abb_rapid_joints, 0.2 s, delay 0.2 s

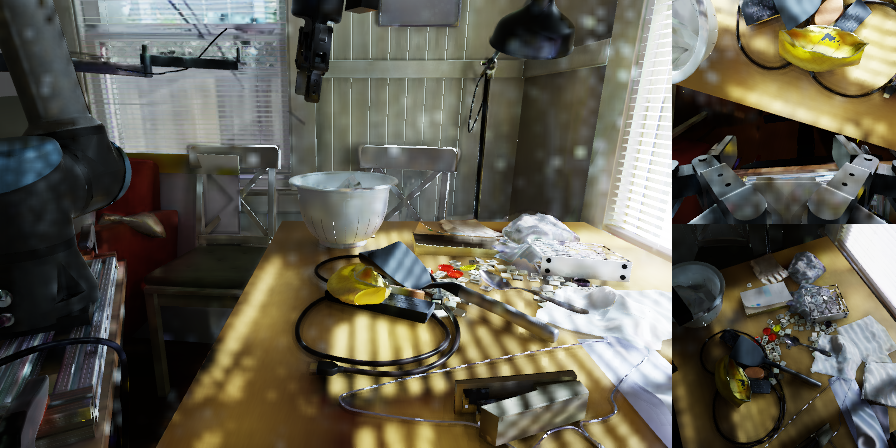R joints -206 -101 105 -85 -84 -17, 404 -24 345, -10 16 -98, -18 -97 -14, 85. Camera 165 -668 322, 40 88 -27, 91 -41 0
MoveAbsJ [-206.3,-100.5,105.0,-85.2,-84.4,-16.8], vmax, fine, tool0;
g_MoveTo 84.9;

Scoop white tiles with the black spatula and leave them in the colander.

MoveAbsJ [-209.2,-85.4,94.2,-80.0,-79.7,-48.4], vmax, fine, tool0;
